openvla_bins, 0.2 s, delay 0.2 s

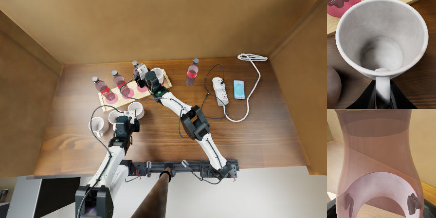R -156 -224 849, -62 -62 48, 77 -61 20, 58. L -176 61 844, 10 -42 90, 100 6 -8, 13. Camera 879, -4 -34 -94

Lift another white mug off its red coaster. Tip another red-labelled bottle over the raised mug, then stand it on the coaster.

127 127 126 129 127 128 46 128 128 128 128 128 128 0
